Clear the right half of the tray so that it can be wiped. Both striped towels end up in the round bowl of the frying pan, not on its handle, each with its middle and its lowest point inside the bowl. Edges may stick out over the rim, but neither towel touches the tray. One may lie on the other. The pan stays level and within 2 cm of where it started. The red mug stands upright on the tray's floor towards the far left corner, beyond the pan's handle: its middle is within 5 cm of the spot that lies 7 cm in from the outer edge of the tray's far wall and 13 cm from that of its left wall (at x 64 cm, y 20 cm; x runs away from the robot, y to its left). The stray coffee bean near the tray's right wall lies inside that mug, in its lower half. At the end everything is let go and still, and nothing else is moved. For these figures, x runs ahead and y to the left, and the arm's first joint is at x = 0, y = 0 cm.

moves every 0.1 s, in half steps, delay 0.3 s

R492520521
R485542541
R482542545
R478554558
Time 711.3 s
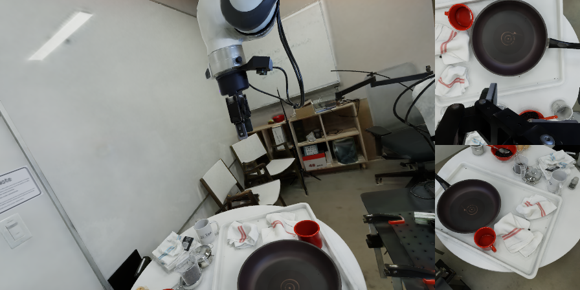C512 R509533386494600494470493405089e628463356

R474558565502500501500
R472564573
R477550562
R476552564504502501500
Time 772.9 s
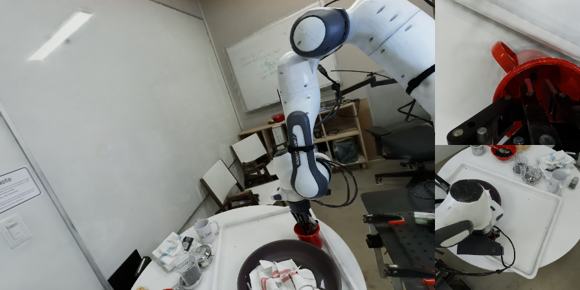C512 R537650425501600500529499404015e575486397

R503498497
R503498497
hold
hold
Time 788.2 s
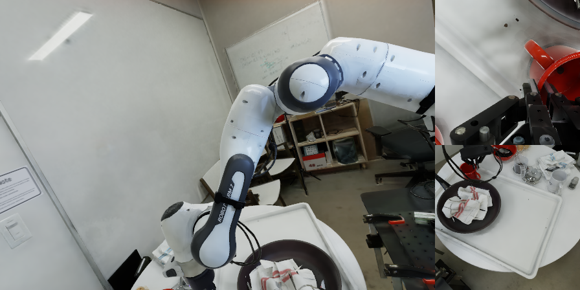C512 R448645372501600497561497420009e545513376

R497506505508500500491
R497506505508500500491
R497506505508500500491
R499506504508502500491
R499506504
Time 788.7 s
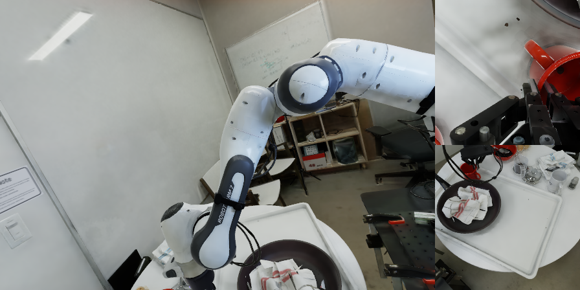C512 R447645372501600497561497421009e544514375

R501506504
R501506504
R503506505
R503506505
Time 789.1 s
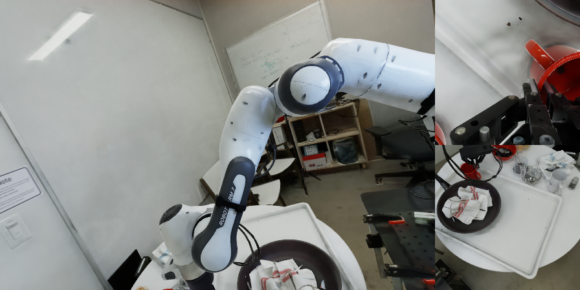C512 R447645372501600500560500420009e544514374

R503506505500500500525
R503506505500500500525
R503506503500500500524
R499500498500500500514
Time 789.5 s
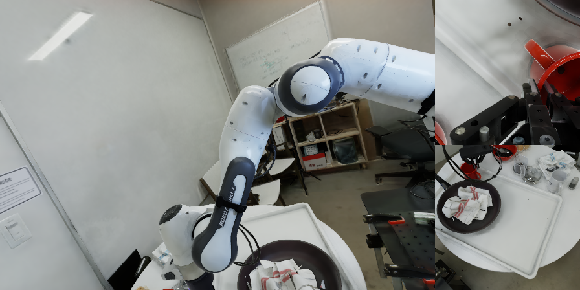C512 R447645372501600500560500420009e544514374

R495494495
R495492495
R497492495
R501494496
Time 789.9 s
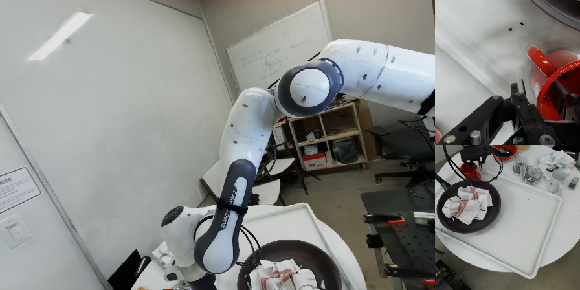C512 R447647373501600501560500420034e544515374

R502496499
R504496499
R504496499
R504496499
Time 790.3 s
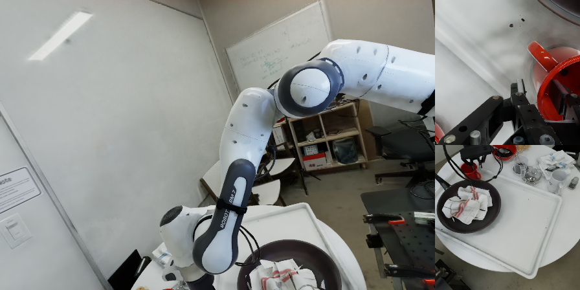C512 R446646373500600501560501420034e544514374

R504474499
R504450499
R507410498
R513376497
R532352496497500495522
R551340495497500495521
R581342493495500495540
R602350490495500495532
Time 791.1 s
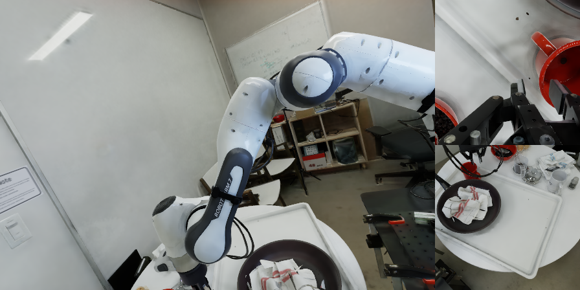C512 R443633373498600502560503420037e548507374

R615364490495498495532
R619376491498498493522
R597416493498496493512
R572454493497496495500
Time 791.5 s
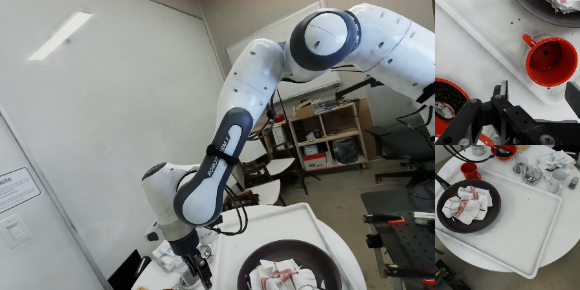C512 R450610372498600502559502419077e557492373

R549484495495496495500
R535502495495496495500
R526506497495496497500
R519502497495496497500
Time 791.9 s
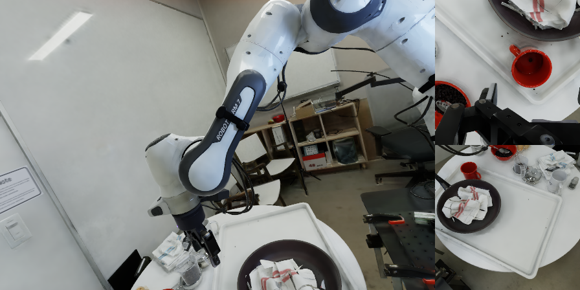C512 R459599371499600503559503419089e566482371

R515498498
R509494498
R505494497
R502494499
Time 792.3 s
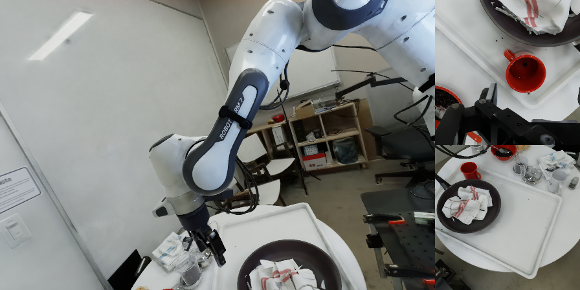C512 R461600371501600501560500420089e567481371

hold
hold
hold
hold
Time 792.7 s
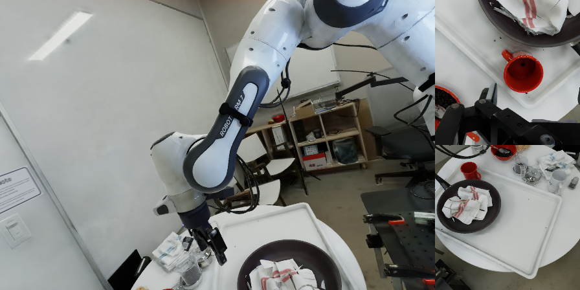C512 R462599371501600500560500420089e568481371

hold
hold
hold
hold
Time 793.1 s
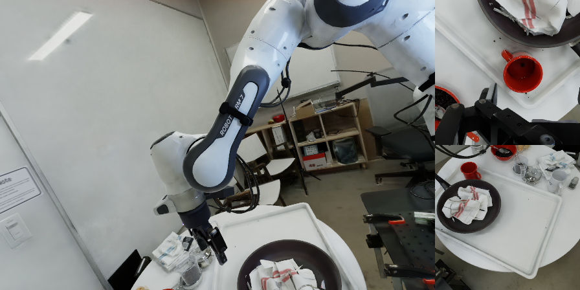C512 R462599371501600500560500420089e568481371

hold
hold
hold
hold
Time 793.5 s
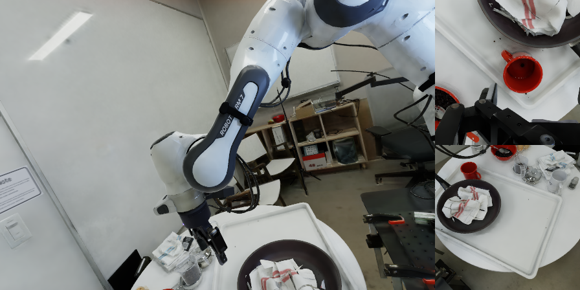C512 R462599371501600500560500420089e568481371

hold
hold
hold
hold
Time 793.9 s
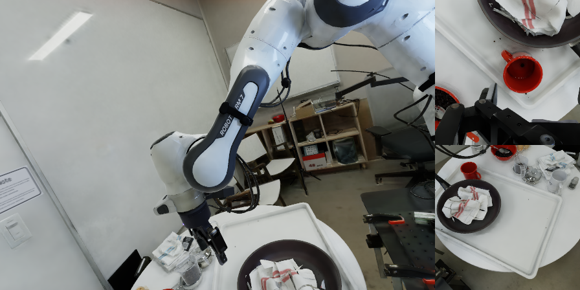C512 R462599371501600500560500420089e568481371

done
